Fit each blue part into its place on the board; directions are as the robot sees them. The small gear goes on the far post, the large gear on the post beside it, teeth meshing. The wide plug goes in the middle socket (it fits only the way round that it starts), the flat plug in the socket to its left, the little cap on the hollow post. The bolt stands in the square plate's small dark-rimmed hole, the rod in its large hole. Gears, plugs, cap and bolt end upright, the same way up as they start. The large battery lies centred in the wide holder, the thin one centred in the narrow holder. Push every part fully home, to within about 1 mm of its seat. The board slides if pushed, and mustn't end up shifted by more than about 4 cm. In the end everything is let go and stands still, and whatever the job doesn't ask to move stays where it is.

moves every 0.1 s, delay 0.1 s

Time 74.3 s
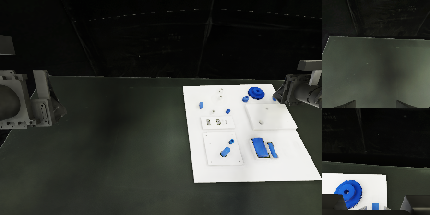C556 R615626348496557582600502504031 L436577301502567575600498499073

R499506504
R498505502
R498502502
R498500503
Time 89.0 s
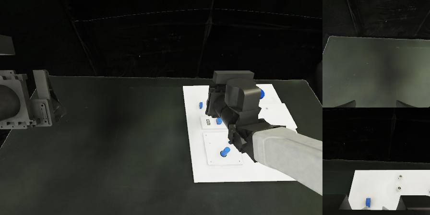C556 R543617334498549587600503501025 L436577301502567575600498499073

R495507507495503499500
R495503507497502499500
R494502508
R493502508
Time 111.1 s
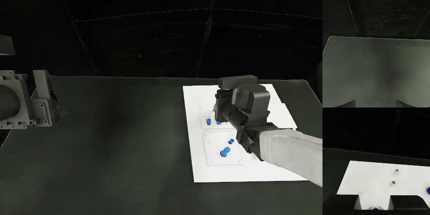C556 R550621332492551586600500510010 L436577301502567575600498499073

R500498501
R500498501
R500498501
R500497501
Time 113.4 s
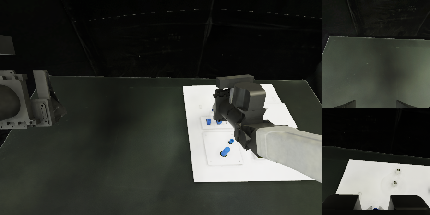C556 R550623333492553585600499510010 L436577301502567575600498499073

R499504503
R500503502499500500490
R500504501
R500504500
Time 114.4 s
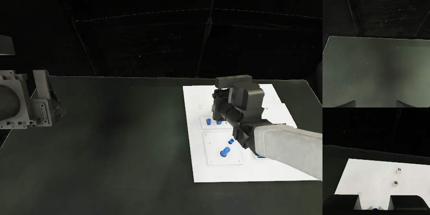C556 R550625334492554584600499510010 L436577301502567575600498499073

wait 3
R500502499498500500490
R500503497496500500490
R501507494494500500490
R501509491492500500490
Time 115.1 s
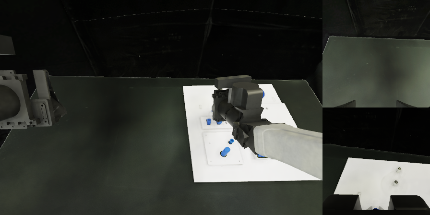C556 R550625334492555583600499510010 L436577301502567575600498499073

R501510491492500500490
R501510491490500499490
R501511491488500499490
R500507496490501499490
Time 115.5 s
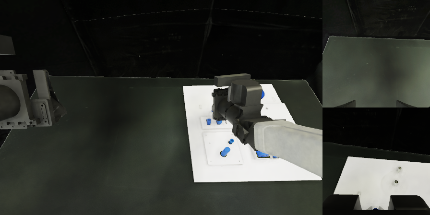C556 R550625334492558581599499510010 L436577301502567575600498499073

R500502500492501500490
R500502500495500500490
R500502500497500500490
hold
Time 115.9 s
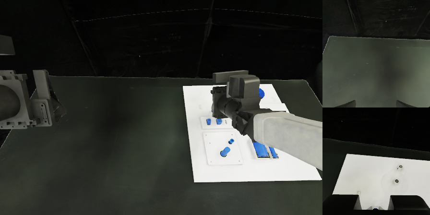C556 R550626334493563577599499510010 L436577301502567575600498499073

hold
hold
R500501499499500501515
R500501499499500501515
R500501499499500500515
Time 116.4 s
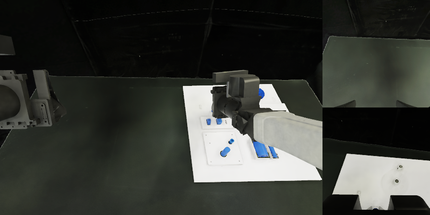C556 R550626334493564577600499510027 L436577301502567575600498499073

hold
hold
hold
R500488501503500501500
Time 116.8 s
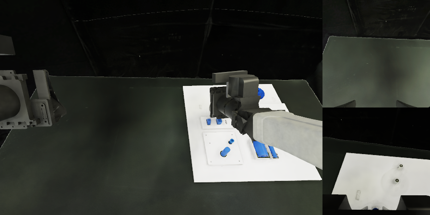C556 R550627334493564576600499510026 L436577301502567575600498499073

R500478502505500501500
R500465504508500501500
R500453505511501502500
R509448509513503502500
R518450512512505502500
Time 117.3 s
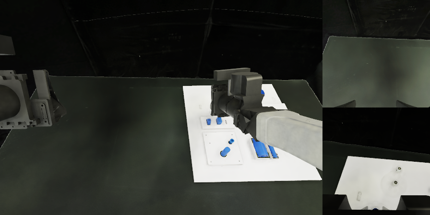C556 R550619335493560580600499510026 L436577301502567575600498499073

R529468514507507501521
R540485515502510501521
R543497514499510501512
R543507513496510501500
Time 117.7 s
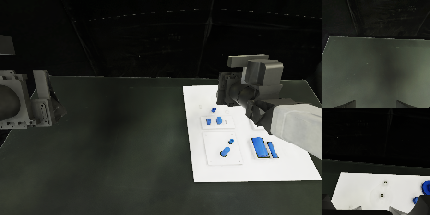C556 R560611341500554584600499501048 L436577301502567575600498499073

R541516512494509501500
R539518510493509501500
R540516510494508501500
R541513511495508502500
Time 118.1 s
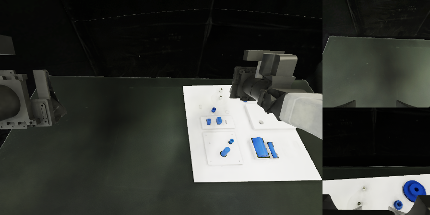C556 R572614345507558581600499492047 L436577301502567575600498499073

R541512512496508502500
R539512511496508502500
R533512509497506502500
R527511507497505502500
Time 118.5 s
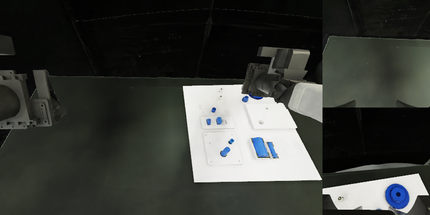C556 R586618350514561578598500482047 L436577301502567575600498499073

R522510505497504502500
R516508503498503501500
R514507502499503501500
R512506502
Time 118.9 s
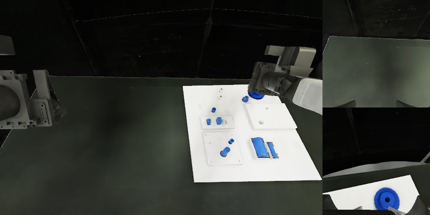C556 R592619352517562577598500479047 L436577301502567575600498499073

R513506503
R513505502499503501500
R512505501
R512505501
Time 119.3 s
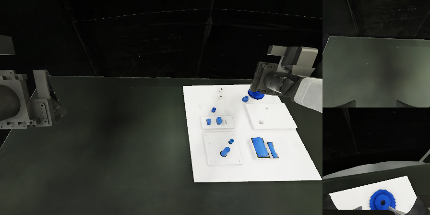C556 R595620353518562576597500477047 L436577301502567575600498499073

R512506502500502501500
R509506501
R507505500
R504503500
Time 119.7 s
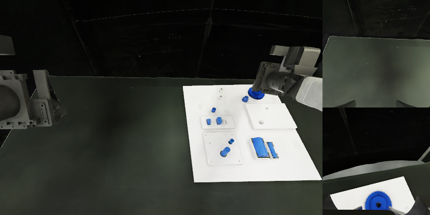C556 R597621353519563576597500476047 L436577301502567575600498499073

R503502500
R503502500
R503501500
R503501500
R503502500
R502502501
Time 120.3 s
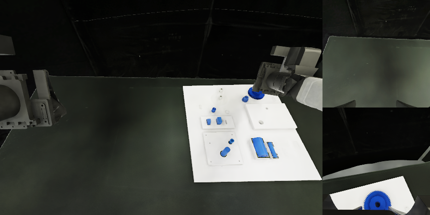C556 R598621353519563576597501475047 L436577301502567575600498499073

R500501501
hold
R499498501
R500498501
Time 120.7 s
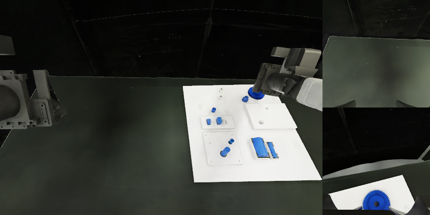C556 R598622353519563575597501475047 L436577301502567575600498499073

R501498506
R503499511502500499500
R505501515
R505504514
R504503509
R502505503
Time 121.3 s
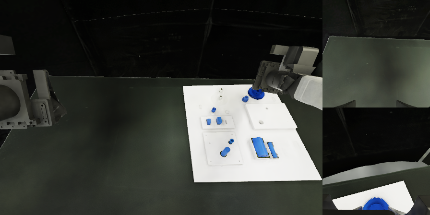C556 R599623357519562576597501475047 L436577301502567575600498499073

R502505500499501500500
R502507498
R501510497498501500500
R501512496497501500500
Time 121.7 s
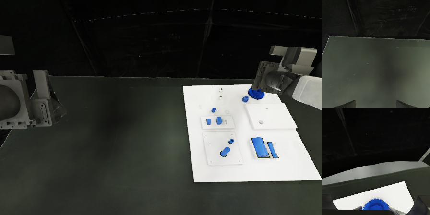C556 R599624358519562576597501475047 L436577301502567575600498499073

R501513495497501500500
R501511496497501500500
R501508496
R501506496
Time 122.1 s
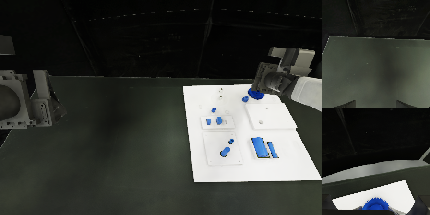C556 R599626358519563575597501475047 L436577301502567575600498499073

R501505496
R501506496
R501505496
R500505496
R500505497
R500505497
R500505497
R500504497
R500503497
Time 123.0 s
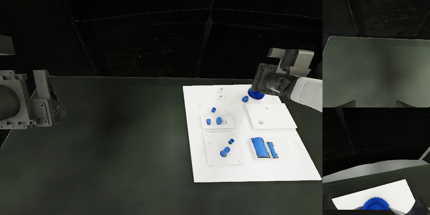C556 R599627357519563575597501475047 L436577301502567575600498499073

R500502498
hold
hold
hold
R500500499500500500460
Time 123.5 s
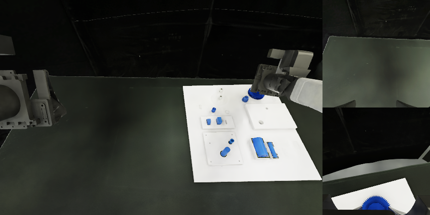C556 R599627357519564575597501475047 L436577301502567575600498499073

R500500499500500500460
R500500500500500500467
R500500499500499500472
R500500499500500500472
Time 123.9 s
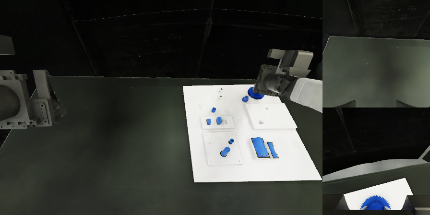C556 R599627357519564575597501475029 L436577301502567575600498499073

R500500499500500500472
R500491500501500500490
R500482501503499499490
R501473502505500499490
R501464503507500498490
R500449502510499497490
R499435503514499496490
R488422502518497495490
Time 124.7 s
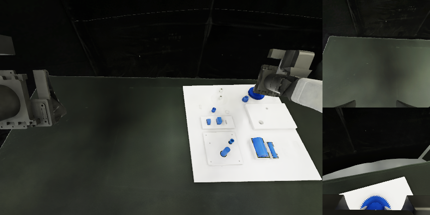C556 R599625356519564575597501475029 L436577301502567575600498499073

R477416501521495495490
R479430505519496495490
R469447507516494496490
R460463506513492497490
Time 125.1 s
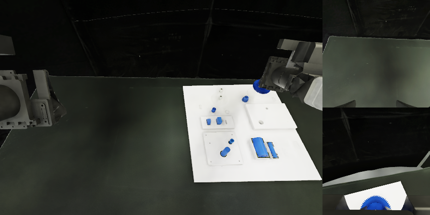C556 R596611353519555581597501476029 L436577301502567575600498499073

R455475500510491498490
R453478498509490498490
R454474501511491498490
R454472502512491498490
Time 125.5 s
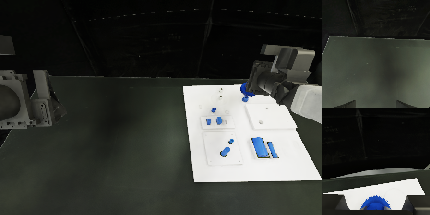C556 R582614350512555582599501485029 L436577301502567575600498499073

R467468506513493498490
R469473507512494498490
R472477507511494499490
R472481506509494499490
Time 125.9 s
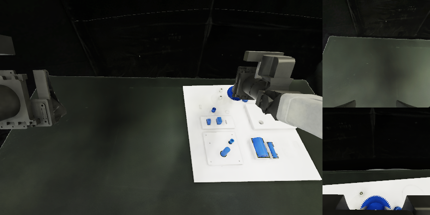C556 R571617347506555584600500493029 L436577301502567575600498499073

R473481506509494499490
R478481508508495499490
R485483508507497499490
R489485509506498499490
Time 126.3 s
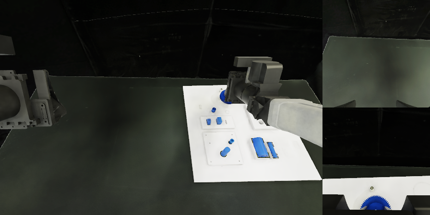C556 R564619346502556583600500497029 L436577301502567575600498499073

R491487508505498499490
R490490508505498500490
R490493508504498500490
R490495507503498500490
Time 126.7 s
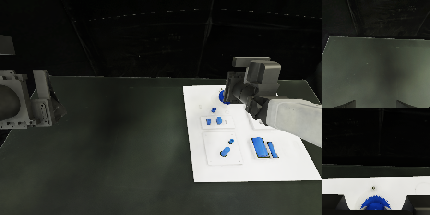C556 R564619346502556583600500498029 L436577301502567575600498499073

R489498506502497500490
R490497507503498500490
R491494507503498500490
R492492507504498500490
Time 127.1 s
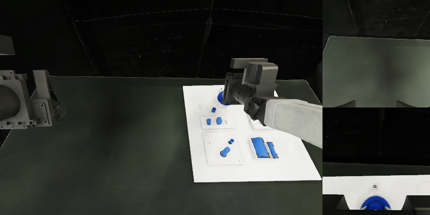C556 R563621346501557582600500498029 L436577301502567575600498499073

R492491507504498500490
R492491507504498500490
R492491507504498500490
R493491507504498500490
R496491507504499500490
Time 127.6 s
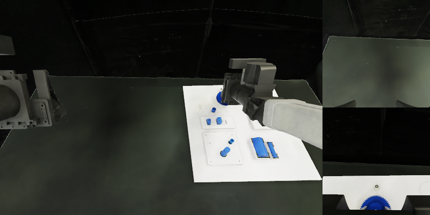C556 R562621346501556583600500499029 L436577301502567575600498499073

R499492506503499500490
R500494505
R500495504
R500495503
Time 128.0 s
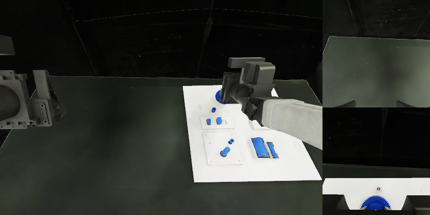C556 R561620347500555584600500500029 L436577301502567575600498499073

R501496503
R501497502
hold
hold
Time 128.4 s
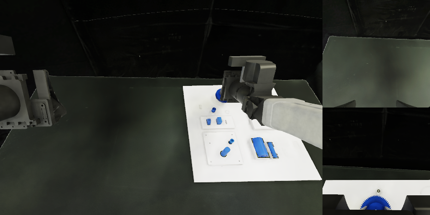C556 R561619348500554584600500500029 L436577301502567575600498499073

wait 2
R498504502
R496508503499500500490
R496509504
R497508502498500500490
R497505501
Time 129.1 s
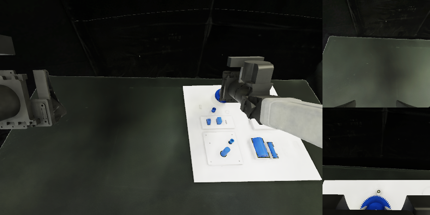C556 R561621349500555584600500500029 L436577301502567575600498499073

R497502501
R497503500
R497505499
R497506499
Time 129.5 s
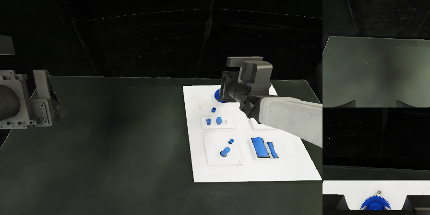C556 R561622349500555584600500500029 L436577301502567575600498499073

R497505500
R497503501
R497502501
R497502502
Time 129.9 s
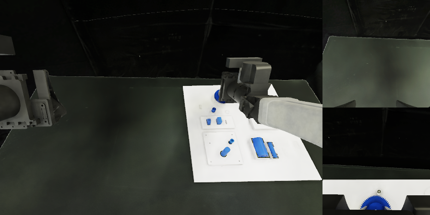C556 R561622349500555583600500500029 L436577301502567575600498499073

R497502502
R497503502
R497503502
R497503501
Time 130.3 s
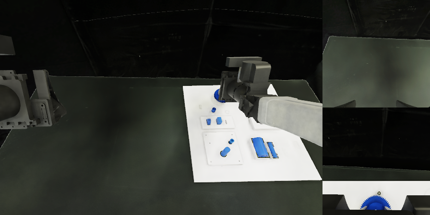C556 R561622350500555584600500500029 L436577301502567575600498499073

R497504500
R497506499498499500490
R497506498
R498506498
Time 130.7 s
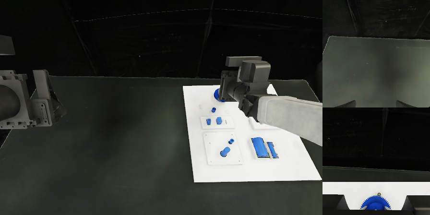C556 R561622351500555584600500500029 L436577301502567575600498499073

R498506497
R498506497
R498506497
R498506497
R498506497
R498506497
R498506497
R498506497
R499506497
R499506497
R499505497
R500498498500501500490
R501490500502501500490
R501490500
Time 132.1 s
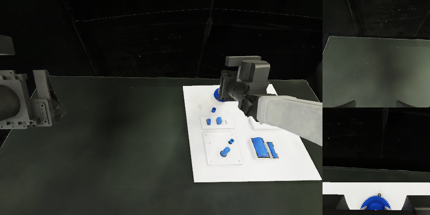C556 R561622351500555584600499500029 L436577301502567575600498499073

R501491500
R501491499
R501491500
R501491499
R501491500
R499491497
R498492494501500500490
R497492491
R497492489500499500490
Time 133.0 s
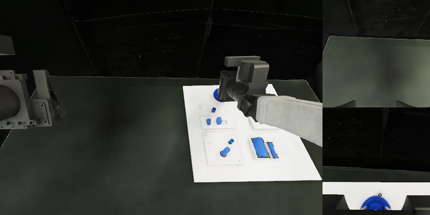C556 R560622350500555584600499501029 L436577301502567575600498499073

R499491491
R500490494
R500491495
R501491496
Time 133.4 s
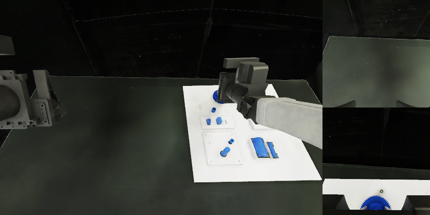C556 R559622349500555583600499501029 L436577301502567575600498499073

R501491496
R501491496
R501491498
R501491501
R501492503
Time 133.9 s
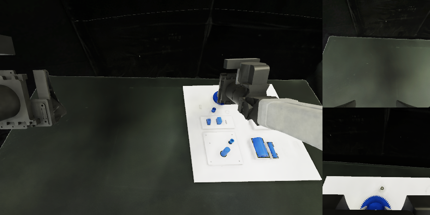C556 R559622347499556583600499501029 L436577301502567575600498499073

R502494503
R502497502
R501497502
R501497502
R501498502
R501498502
R501497502
R501498502
R500497502
R500498502
R500498502
R500498502
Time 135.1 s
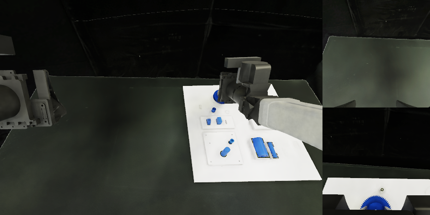C556 R559621348499555583600499502029 L436577301502567575600498499073

hold
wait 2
R501501501
R501503501
R501504501
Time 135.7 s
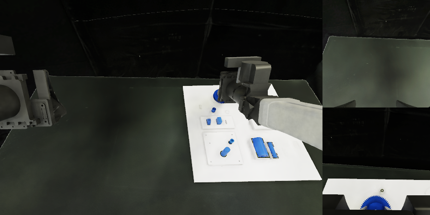C556 R559620348499555584600499502029 L436577301502567575600498499073

R500507501499500500490
R500509500
R500511500497500500490
R501511501
